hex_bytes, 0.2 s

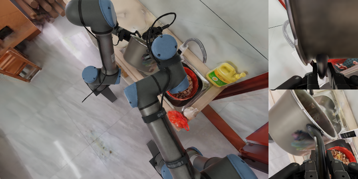R 112 664 342, 6 92 40, 92 -20 33, 21. L 65 948 578, 86 -6 -51, -37 61 -70, 19. Camera 1819, 0 97 22, 100 0 0

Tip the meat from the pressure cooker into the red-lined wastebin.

8327E08387E28417AEFF07EB7BB77A83D7CD849FFF
